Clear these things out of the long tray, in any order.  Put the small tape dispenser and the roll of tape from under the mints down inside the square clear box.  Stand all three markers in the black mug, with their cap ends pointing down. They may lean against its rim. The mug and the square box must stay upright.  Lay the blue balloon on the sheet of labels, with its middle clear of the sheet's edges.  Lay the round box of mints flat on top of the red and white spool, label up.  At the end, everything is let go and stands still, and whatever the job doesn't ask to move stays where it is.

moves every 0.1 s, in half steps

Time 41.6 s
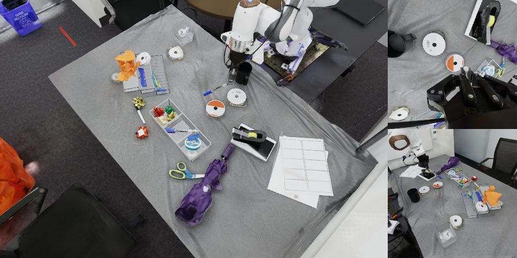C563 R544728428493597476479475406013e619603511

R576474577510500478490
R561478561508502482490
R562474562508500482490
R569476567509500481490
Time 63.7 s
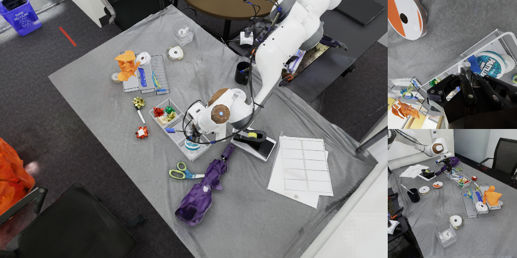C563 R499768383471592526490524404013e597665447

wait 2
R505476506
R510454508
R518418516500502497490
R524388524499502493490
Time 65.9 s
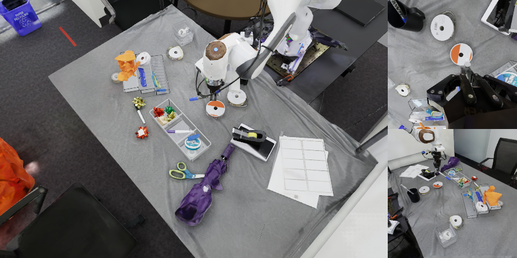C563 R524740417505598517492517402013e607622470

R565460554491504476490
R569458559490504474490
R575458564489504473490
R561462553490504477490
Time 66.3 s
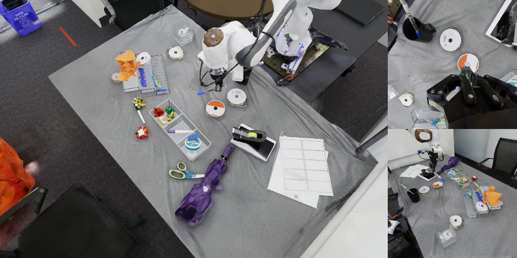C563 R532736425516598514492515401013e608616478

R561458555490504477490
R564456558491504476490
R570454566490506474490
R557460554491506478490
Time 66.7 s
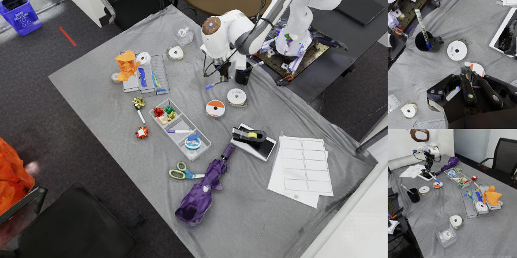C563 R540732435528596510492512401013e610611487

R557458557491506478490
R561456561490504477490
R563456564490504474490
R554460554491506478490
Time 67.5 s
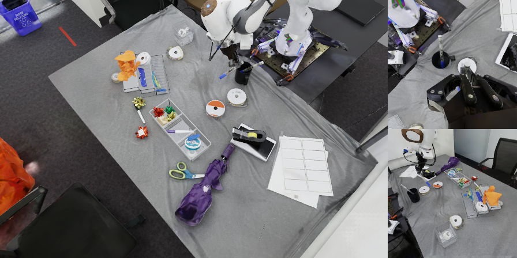C563 R553726450544590503492508401013e613605500

R527472527495504488490
R523474522496504490490
R520474519496504490490
R517476519498504491490
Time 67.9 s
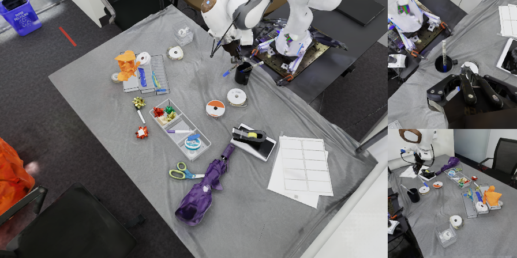C563 R556724453548588502492507401013e614605504

R516476518496504493490
R516476518496504493490
R512476513496504493490
R509478510497504494490
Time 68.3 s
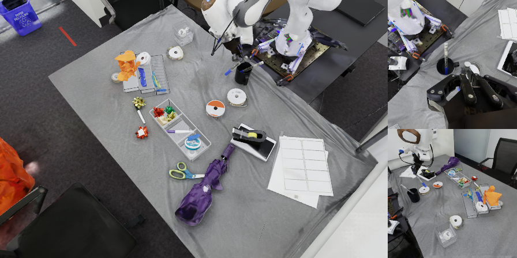C563 R558724455549587501491506401013e615604505

R505480506
R504482504
R503482503
R503482503
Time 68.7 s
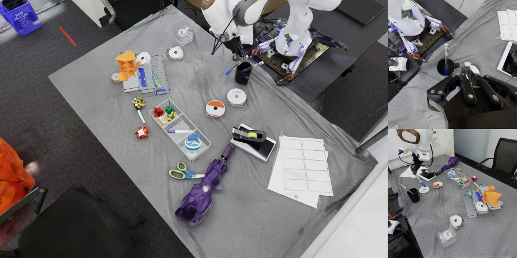C563 R559723455550587500491505401013e615604506

R500484503
R499486501
R497492500
R497496497
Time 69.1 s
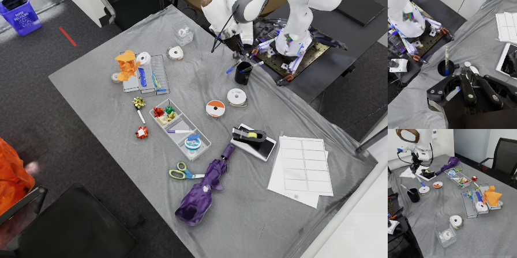C563 R559721456551586499490504401013e616604508

R497500497
R497502497
R497502497
R497502497
hold
R499504499
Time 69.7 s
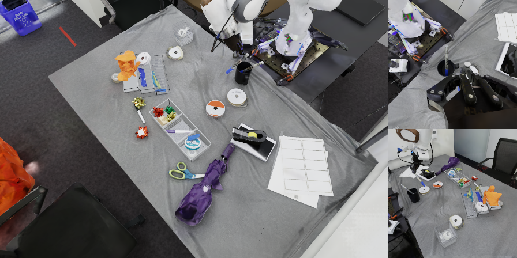C563 R559721456551586498490504401013e616604508

R499504499
R499504499
hold
hold
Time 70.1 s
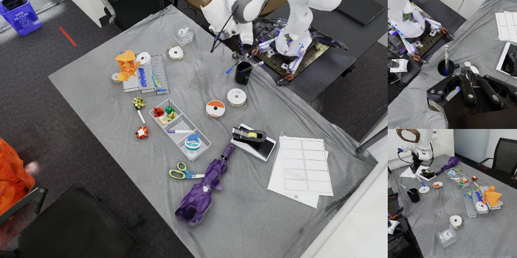C563 R558721456551586499490505401013e615604507

hold
hold
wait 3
R523488517496502490490
R548478532492502480490
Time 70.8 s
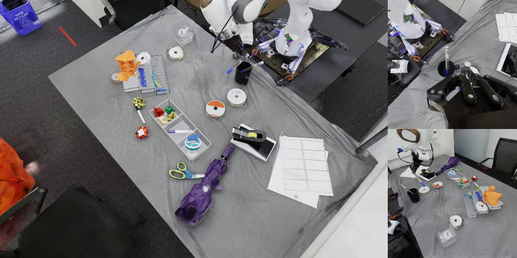C563 R560721456554584499490506401013e615604507

R542478532492502483490
R550474543490504480490
R563472551486504475490
R571470554483504472490
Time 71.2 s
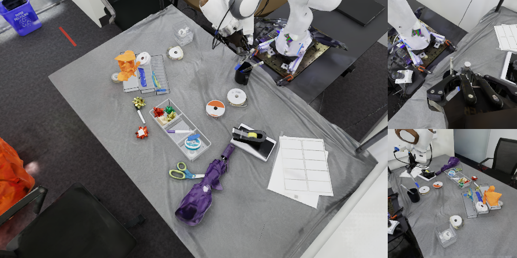C563 R567717461563577498488507401013e616603509

R557508545484502479490
R542546532485502487490
R526572520488500492490
R511582512490498498490
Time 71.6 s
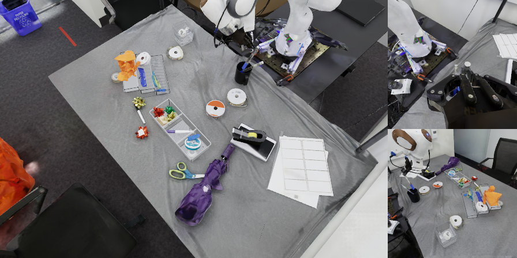C563 R573721465570571493486503401013e615603510

R497580508493498501490
R493570507494498503490
R490560507494498503490
R491550508496498504490
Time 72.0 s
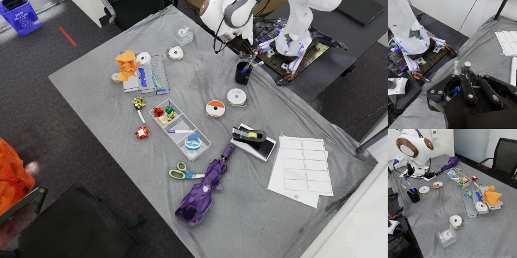C563 R573729465570571493487503401013e612605504

R491542508496498504490
R491530508494498505490
R493528507493498504490
R493526507493498504490
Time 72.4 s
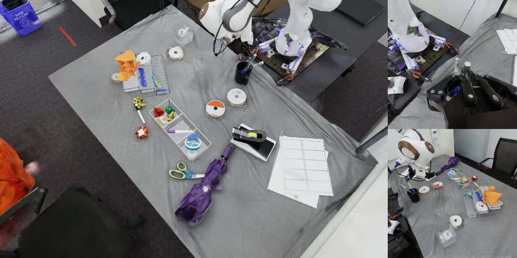C563 R573733465570571493487503401013e610606501

R493528507493498504490
R494532508496498504490
R494528508496498504490
R494522508496498504490
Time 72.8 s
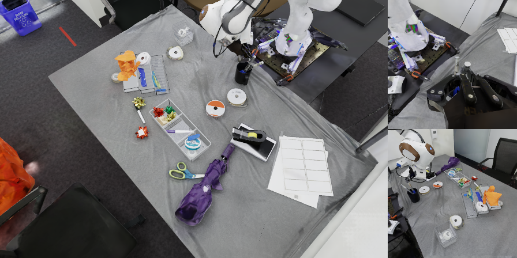C563 R573735466571571493487503401013e609607499

R493516507494498505490
R494512505494498505490
R494510505494498505490
R497510506494498503490
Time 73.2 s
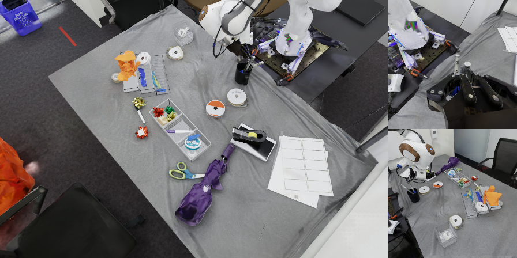C563 R572736466569572493487502401013e609607499

R500508506
R501506504
R503502503
hold
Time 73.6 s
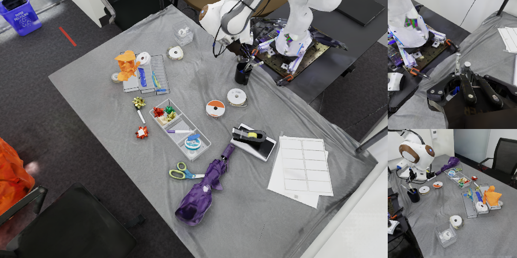C563 R571737467569572492488500401013e608607499

hold
hold
hold
R501498499500500500514
R501498499500500500512
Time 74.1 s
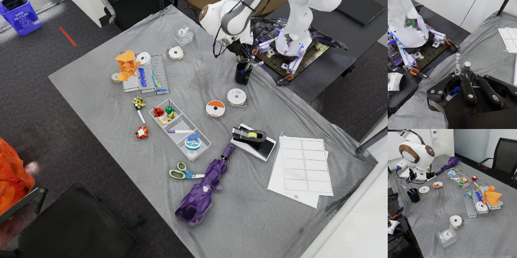C563 R572737467569572492488500401017e608607499

R500498500500502500512
hold
hold
hold
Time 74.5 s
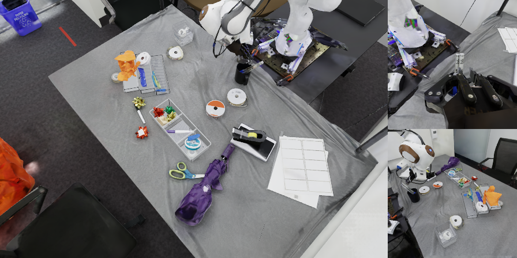C563 R572737467569572492488500401025e608607499

hold
hold
hold
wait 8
R486472502
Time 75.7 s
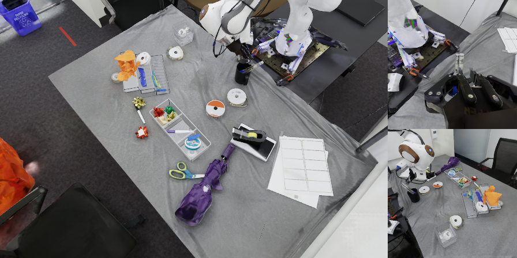C563 R572737466569572491487500401025e609607500

R470442503
R452412492501498504500
R440390484504496507500
R434422468505494514500
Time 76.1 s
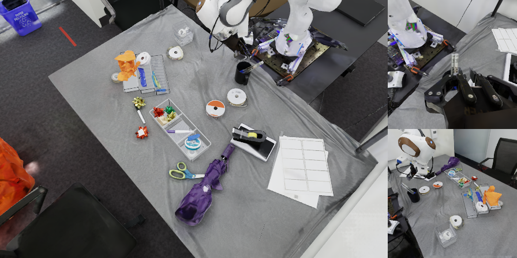C563 R565727464566574489485498401025e610606503

R431462457506494516500
R435500449509492519500
R450518459509490513500
R446532452511490515500
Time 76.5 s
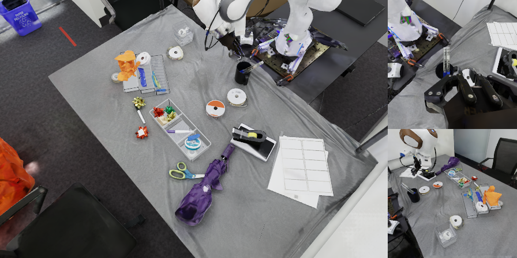C563 R557723457559580489486497401025e611606503

R437538446510492517500
R427542437510492520500
R440534446508494515500
R439536442508494515500
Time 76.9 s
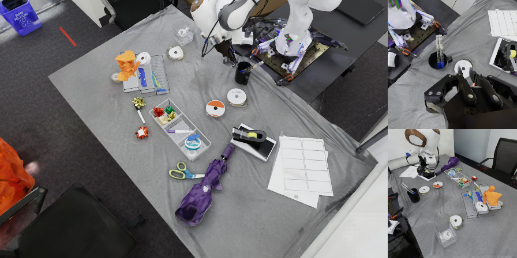C563 R549727450551585492488497401025e609608496

R434538439506494516500
R425540433508494520500
R440534443508494515500
R441536440508494515500
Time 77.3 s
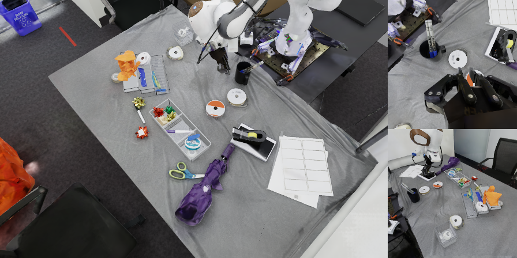C563 R541730443544590493489497401025e607610491

R437538436508494517500
R428542430508492520500
R443538441508492515500
R442540439508492515500
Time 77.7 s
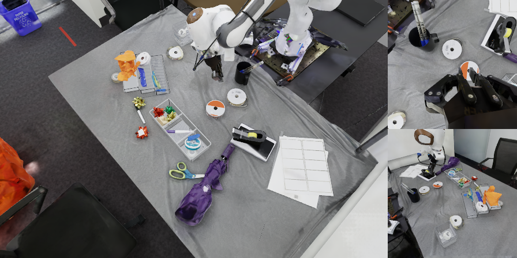C563 R532733435535594495491498400025e604614484

R437542436506494516500
R428544427506494519500
R443540441508494515500
R444542438508492515500
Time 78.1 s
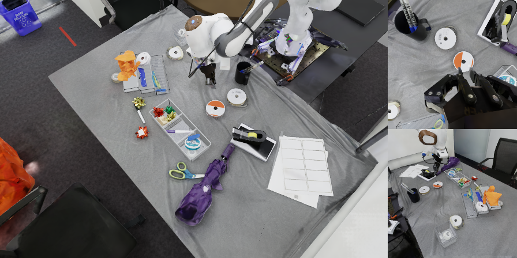C563 R524736427526596496491498400025e602619478

R440544433508492517500
R430546426508492520500
R444542438506494516500
R442544436506492516500
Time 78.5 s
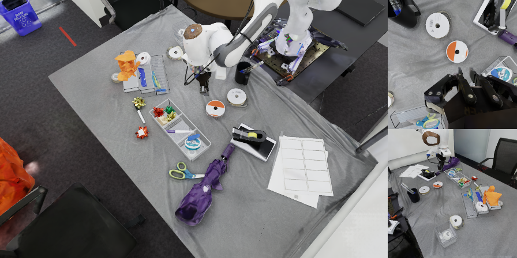C563 R515740419517598497492498400025e600624473

R440546433508492517500
R433548426508492520500
R446544438508492515500
R444548435509492516500
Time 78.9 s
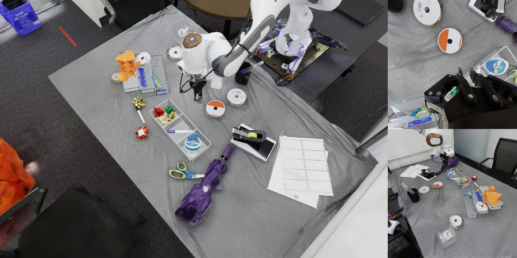C563 R507743411508600497493498400025e597630467

R438548432509492519500
R430550426509492522500
R445548439509492516500
R444550438510490517500
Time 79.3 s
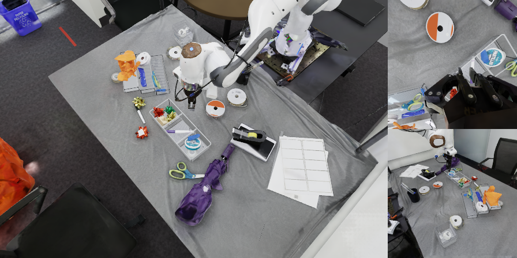C563 R499746403499600498493498400025e595637462

R442550439510490517500
R439548439510490520500
R445546445510492517500
R458542460509492513500
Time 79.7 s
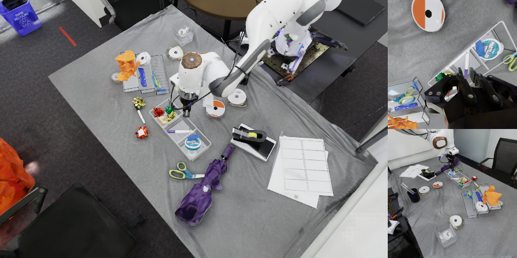C563 R492749396491600499494498400025e593645458

R463540466509492510500
R467536470509492510500
R469534472509492510500
R474534475511492509500
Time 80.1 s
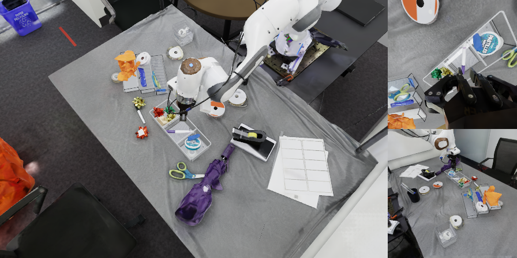C563 R488750392487599499495498400025e591650457

R478534476510492508500
R480534478510492508500
R481532479510492508500
R481532479510492508500
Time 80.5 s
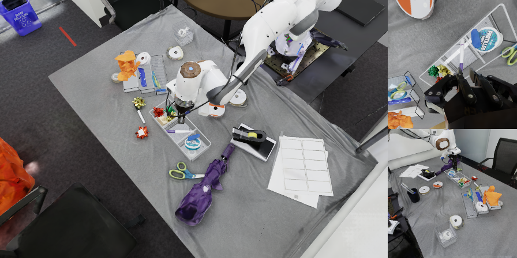C563 R485751390484599499495498400025e590653456

R487532482510492505500
R491530487510492505500
R495528491508492503500
R497528494510492502500
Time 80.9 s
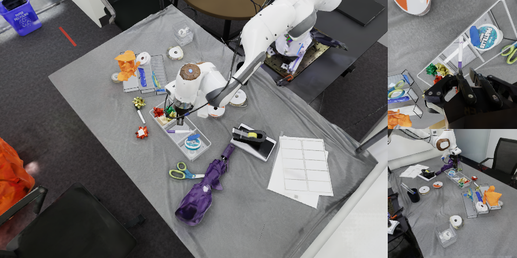C563 R484752388483599499495498400025e589655455

R500526494510492502500
R500526494510492502500
R503524494508494500500
R504516496506496500500
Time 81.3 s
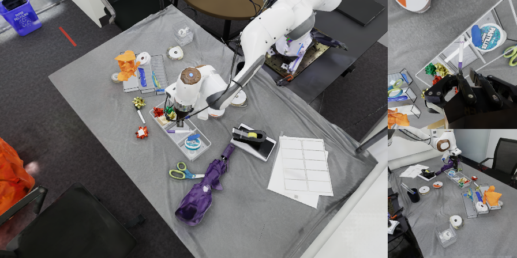C563 R483755388482598501498501400025e588658455

R503506497
hold
R503494503
R503494503
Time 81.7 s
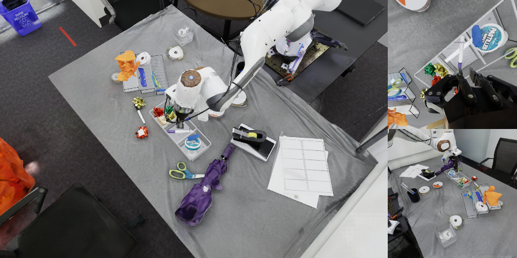C563 R483756388482598502499502400025e588659454

R503496503
R504498502
R504498502
R504498502
R504498502
R504498502
R504498502
R504498502
R503498503
R503500503
R503500503
R504500502
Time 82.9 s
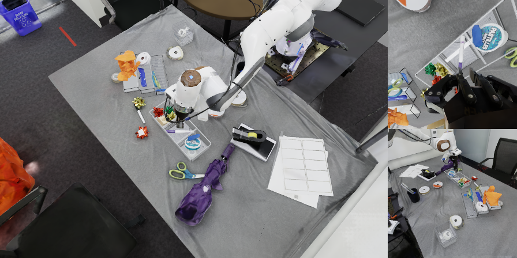C563 R483755388482598503498502400025e588659454

hold
hold
hold
hold
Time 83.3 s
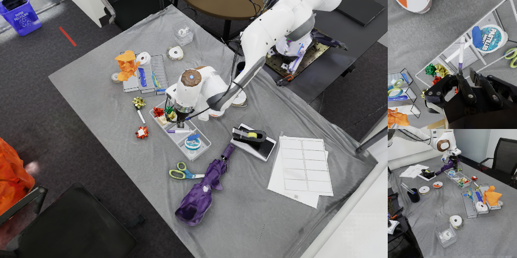C563 R484755388482598503498503400025e589659454

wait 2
R496528498
R496556498
R493580495499498499500
R491592490
R486576488
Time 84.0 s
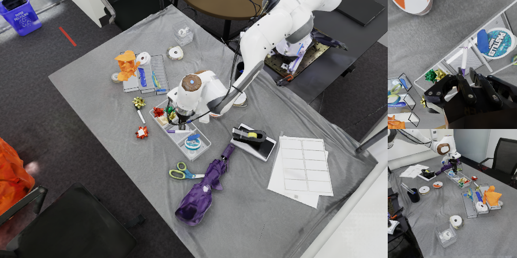C563 R485762390484599505498504400025e588661454

R482564484
R480554481
R481540479493498501500
R481540479493500501500
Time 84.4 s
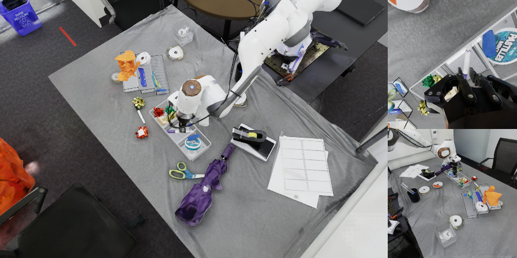C563 R485770390484599505499505400025e587665453

R481540479493500501500
R483540481494500503500
R483534481494500503500
R484534482494500503500
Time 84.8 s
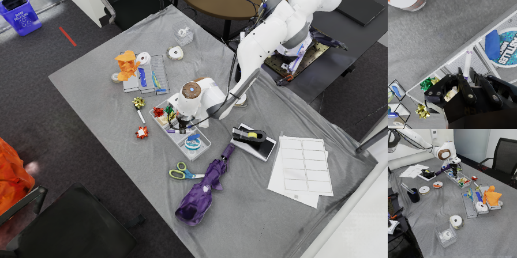C563 R485774390484599505499505400025e586668453

R485532481493500501500
R487532482493500501500
R485532484493500501500
R485530484493500501500
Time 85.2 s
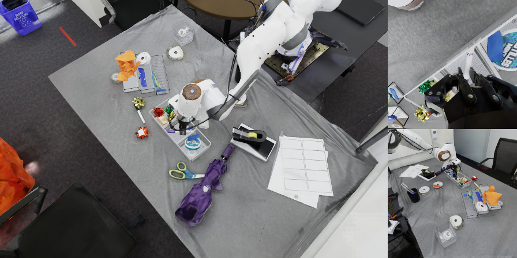C563 R485776390484599505499505400025e586669453

R485524484493500501500
R487522485
R487522485
R487522485
R487522485
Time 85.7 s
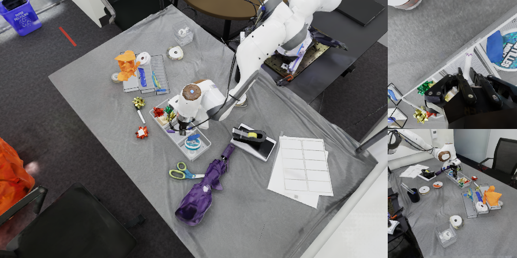C563 R485778390484599504499504400025e586670453

R486518488
R486508488
R492498488
R500500500500500500500
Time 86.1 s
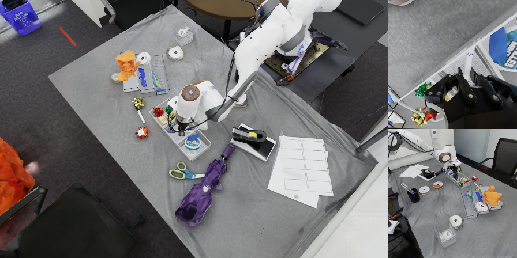C563 R484779390484599503499503400025e585672454

hold
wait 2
R503498497
R502498493
R502498493500500500475
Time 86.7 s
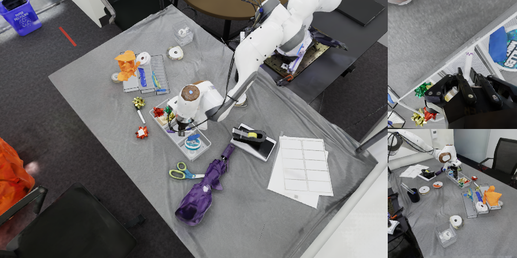C563 R484779389483599503499503400023e585673454

R502498493500500500475
R502498496500500500479
R501498499500500500486
R501498499500500500486
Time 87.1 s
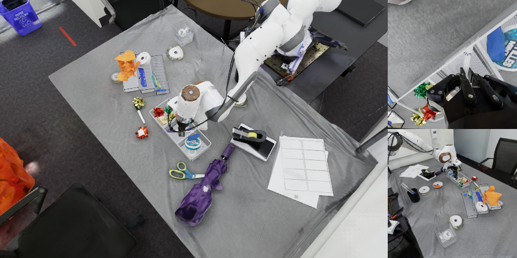C563 R484779389483599503499503400014e585672454

R501498499500500500486
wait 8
R503474500
R504452502
R507414505
R509382510503500497490
R539372540504502486490
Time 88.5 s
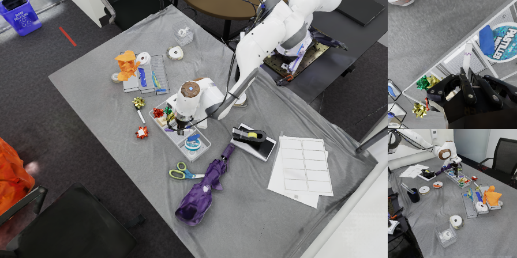C563 R483770387483599501498501400014e586667454

R565374568504502478490
R583402589504502472490
R594426598503498470490
R600448598501498469490
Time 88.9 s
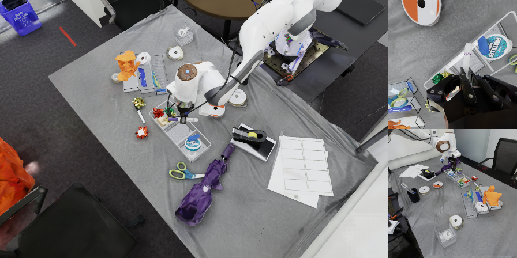C563 R489757393492600502495501400014e588654457

R587466578500496473490
R588472574497496473490
R591474571496498471490
R597472577496498469490
